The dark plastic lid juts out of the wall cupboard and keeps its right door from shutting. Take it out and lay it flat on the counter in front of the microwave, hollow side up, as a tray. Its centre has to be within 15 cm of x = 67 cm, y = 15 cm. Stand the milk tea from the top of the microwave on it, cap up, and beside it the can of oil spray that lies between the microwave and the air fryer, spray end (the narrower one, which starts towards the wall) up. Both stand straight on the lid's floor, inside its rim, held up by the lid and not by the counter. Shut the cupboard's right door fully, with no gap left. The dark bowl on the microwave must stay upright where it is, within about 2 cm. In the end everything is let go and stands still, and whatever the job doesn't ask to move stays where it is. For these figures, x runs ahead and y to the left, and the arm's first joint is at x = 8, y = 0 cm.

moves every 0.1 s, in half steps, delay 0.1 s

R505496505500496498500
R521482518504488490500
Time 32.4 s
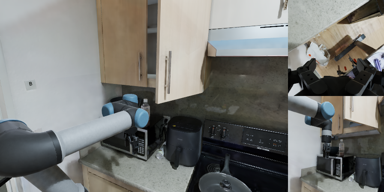C514 R482625445499600499551499414085

R544458540506474477500
R570428566508458463500
R594394596511442447500
R611358626513430431500
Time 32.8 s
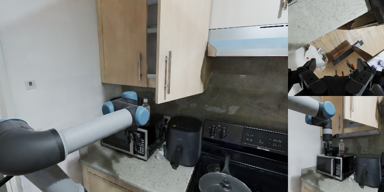C514 R487620449507600501558497419085

R619322651511422419500
R593352623509438435500
R587326636508436426500
R580300645507436420500
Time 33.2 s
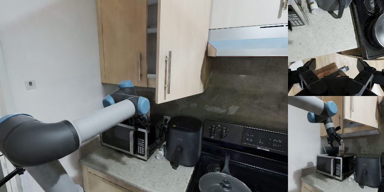C514 R501602465534593512576480438085

R558336615505450434500
R552306626504450426500
R538284628503452419500
R527258632504454412500
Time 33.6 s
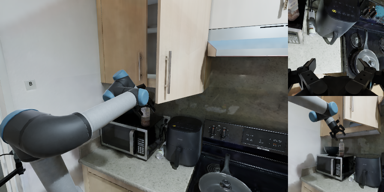C514 R509580480556579525579458456085

R515304604503466430500
R501300593503470430500
R489308579503476434500
R480308572503480434500
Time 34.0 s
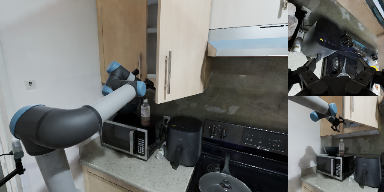C514 R512554494573557537568434467085

R474322559502486439500
R472350544503490448500
R475390530502494462500
R483432517502498476500
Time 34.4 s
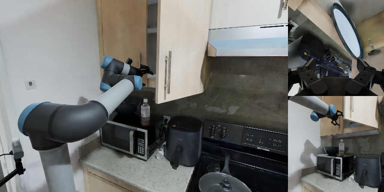C514 R509533502582536544551419471085

R488462510500498486500
R493482507501500494500
R497494504
R497500504
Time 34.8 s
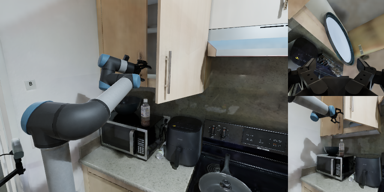C514 R508526503585529545545416470085

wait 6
R508502503496498497500
R524510516487496494500
R549520532474490488500
R577534549461486481500
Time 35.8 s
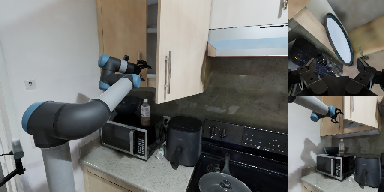C514 R508526504585529545544415472085

R602544559452482474500
R619550564444478471500
R623550563444478469500
R617546554448480471500
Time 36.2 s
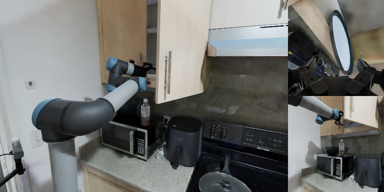C514 R519531511584530545537408492085

R594536542459484477500
R564524527472490485500
R540514515483494491500
R521508508491496494500
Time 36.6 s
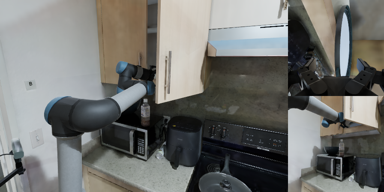C514 R530536517584530546528405511085

R512504502
R508500501
R506500499
R504502499
